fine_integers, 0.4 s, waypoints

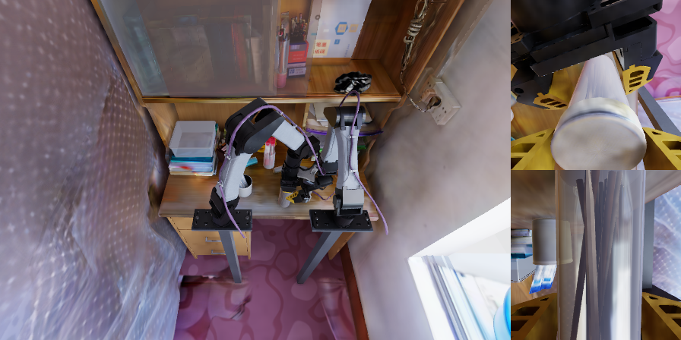R 175 -43 90, -16 92 -35, -99 -17 1, 52. L 176 -39 157, -1 3 -100, -99 14 1, 56. Camera -364 90 965, 60 0 -80, 1 -100 0
17474,-4280,8964,-16091,13662,11301,5209,17632,-3910,15746,-20558,23604,398,5626

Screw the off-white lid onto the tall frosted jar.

17289,-4300,9057,-16076,13666,11322,4355,17473,-3880,15445,-9714,29780,308,4536
